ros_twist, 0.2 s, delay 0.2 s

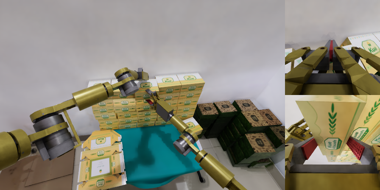R 665 -27 363, 80 59 0, 0 0 -100, 71. L 778 -18 408, 72 -30 -62, -20 -95 23, 0. Base. Camera 62 -2 953, 71 1 -70, 1 -100 0

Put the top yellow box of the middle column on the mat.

right_twist: {linear: {x: -0.001, y: 0.005, z: -0.004}, angular: {x: 0.00, y: 0.00, z: 0.00}}
right_gripper: {position: 0.065}
left_twist: {linear: {x: 0.000, y: 0.000, z: 0.000}, angular: {x: 0.00, y: 0.00, z: 0.00}}
left_gripper: {position: 0.000}
cmd_vel: {linear: {x: 0.000, y: 0.000}, angular: {z: 0.00}}
